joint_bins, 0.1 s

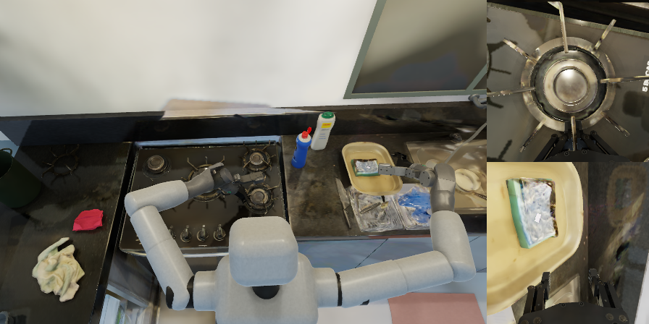R joints -58 101 41 -63 12 -21 31, 542 -586 153, 73 8 -68, 69 -1 73, 51. L joints -98 32 119 -90 -77 36 -21, 459 42 11, 13 -42 -90, -96 -29 -1, 4. Camera -156 37 1229, 55 2 -83, -1 -100 -2

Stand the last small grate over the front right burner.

128 128 128 128 128 128 128 182 130 127 129 130 129 126 128 0
